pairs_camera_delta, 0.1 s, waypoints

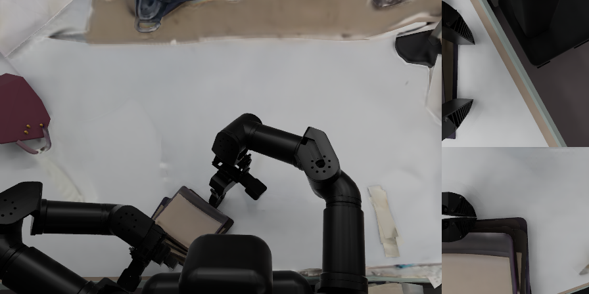R -20 184 1231, -26 69 68, -58 45 -68, 0. L -187 346 1170, 2 44 90, -87 -44 24, 76. Camera 1198, -2 -44 -90

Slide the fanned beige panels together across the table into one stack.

R: position x=-2 y=+0 z=+0 rotation rx=-0.2 ry=-0.1 rz=+0.1 | L: position x=+0 y=+0 z=+1 rotation rx=+0.1 ry=-0.3 rz=-0.1 grip=-1
